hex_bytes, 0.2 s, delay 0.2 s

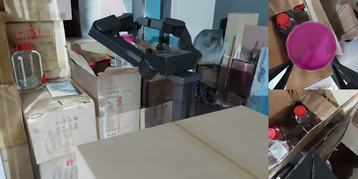R -46 270 2011, -56 82 13, 23 1 97, 0. L -55 239 1703, -6 89 46, 99 -1 14, 100. Camera 1343, 0 34 94, 100 0 0

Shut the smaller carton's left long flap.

7298E47CF790824870FFF83180481D800800800000
